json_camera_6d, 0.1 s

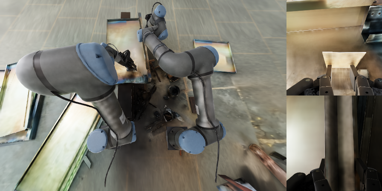R -2 -562 906, -39 1 92, 92 3 39, 51. L -69 -248 844, 69 25 68, -1 94 -33, 31. Camera 948, 1 -33 -94
{"right": {"position": [-0.002, -0.562, 0.906], "rotation": [0.021, -1.000, 0.017, 0.919, 0.026, 0.394], "gripper": 0.051}, "left": {"position": [-0.069, -0.248, 0.844], "rotation": [0.723, -0.224, -0.654, -0.010, 0.942, -0.334], "gripper": 0.031}}

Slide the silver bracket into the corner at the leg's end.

{"right": {"position": [-0.002, -0.562, 0.906], "rotation": [0.021, -1.000, 0.017, 0.919, 0.026, 0.394], "gripper": 0.010}, "left": {"position": [-0.052, -0.247, 0.845], "rotation": [0.723, -0.215, -0.657, -0.024, 0.942, -0.335], "gripper": 0.031}}
